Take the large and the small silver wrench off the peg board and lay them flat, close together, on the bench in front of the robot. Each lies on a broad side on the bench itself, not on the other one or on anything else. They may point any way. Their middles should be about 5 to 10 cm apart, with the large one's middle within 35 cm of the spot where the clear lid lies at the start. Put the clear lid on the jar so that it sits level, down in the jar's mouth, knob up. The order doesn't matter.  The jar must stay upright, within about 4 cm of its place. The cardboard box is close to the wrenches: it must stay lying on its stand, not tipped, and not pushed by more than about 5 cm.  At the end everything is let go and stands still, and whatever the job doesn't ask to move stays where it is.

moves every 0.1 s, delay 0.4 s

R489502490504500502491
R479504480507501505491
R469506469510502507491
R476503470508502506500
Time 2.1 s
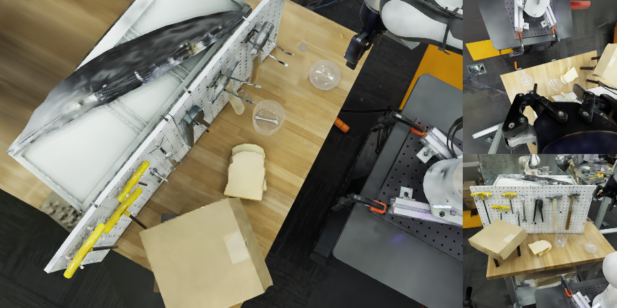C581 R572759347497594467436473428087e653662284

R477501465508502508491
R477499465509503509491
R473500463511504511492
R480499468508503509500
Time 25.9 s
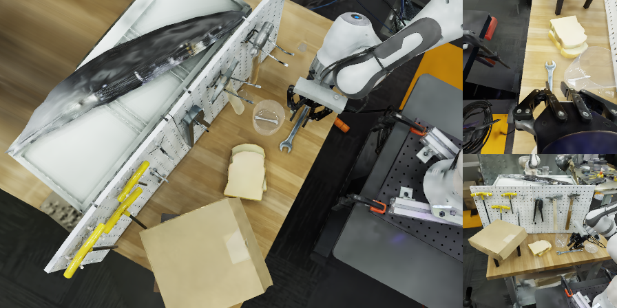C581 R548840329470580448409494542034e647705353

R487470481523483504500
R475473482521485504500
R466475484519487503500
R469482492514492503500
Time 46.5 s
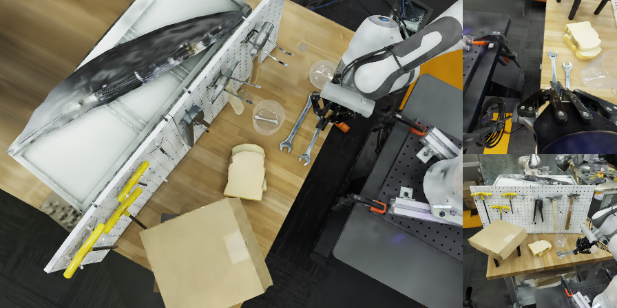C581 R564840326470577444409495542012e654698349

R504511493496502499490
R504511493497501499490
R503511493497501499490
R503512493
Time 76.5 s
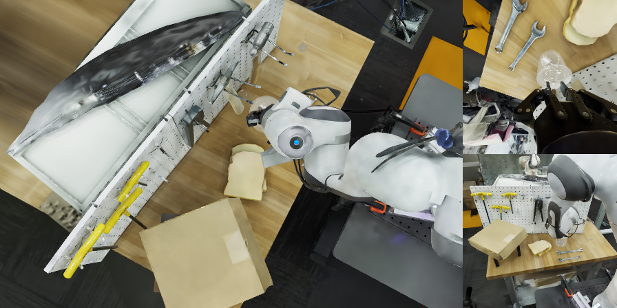C581 R525824335490590542403500477036e594684265

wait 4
R502481495
R503464491
R516450488
R531443483497501499500
R545447483495501499500
R544466482493501498500
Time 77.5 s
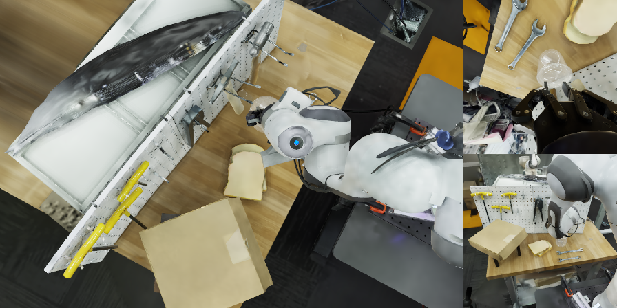C581 R524823336490590543403500476041e595683264

R544478483492501498500
R536488485492500498500
R540479490494500499500
R546471491495500499500e562487485
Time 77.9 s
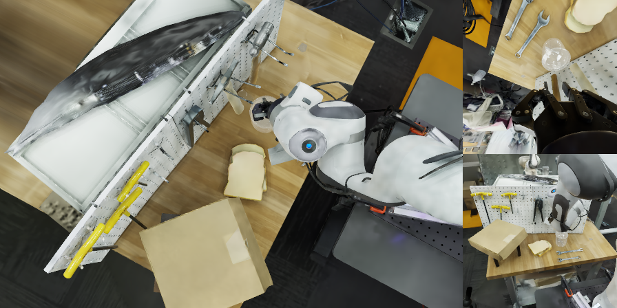C581 R529805337489587548403501477041e609675260

R536476492496499499500e550492483
R525482492497499499500e536496484
R513487496
R504490500
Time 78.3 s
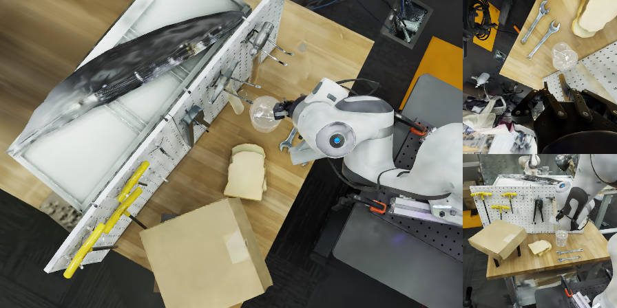C581 R541798335490589545402500478041e624667263

R501492504
R500492505
R500493504
R499493504
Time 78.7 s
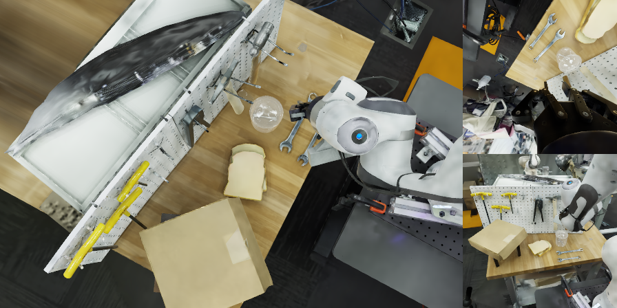C581 R549795332490591541403499477041e634665262

R499494502
R498496501
R498499499
R498500498
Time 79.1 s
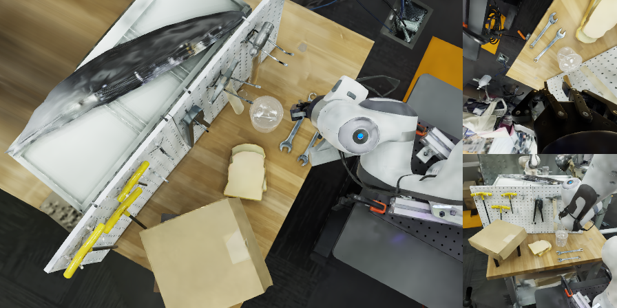C581 R549794332490590542403500477041e634665260

R498501499
hold
hold
hold
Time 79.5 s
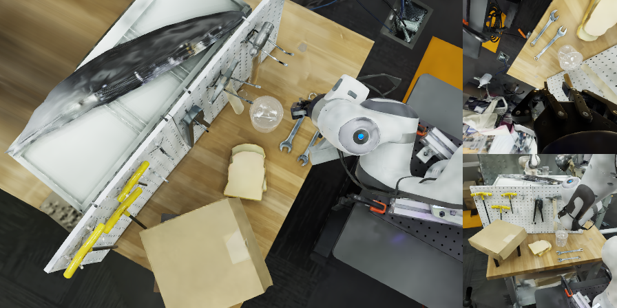C581 R549793333490590543403500477041e635666258

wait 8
R499502499
R499502499
R499502498
hold
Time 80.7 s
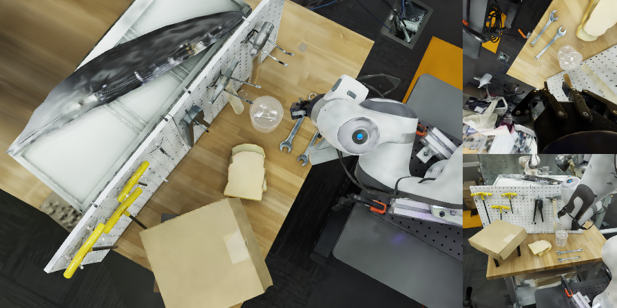C581 R549793333491590543403501477041e635666258

done
